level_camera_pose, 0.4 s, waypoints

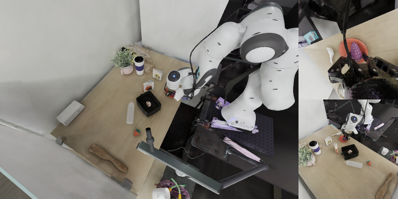R 195 857 609, 15 93 32, -70 33 -63, 49. Camera 887, 0 85 53, 100 0 0
R549714402515593532430533437049

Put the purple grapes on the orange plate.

R547715404515593534430534437010
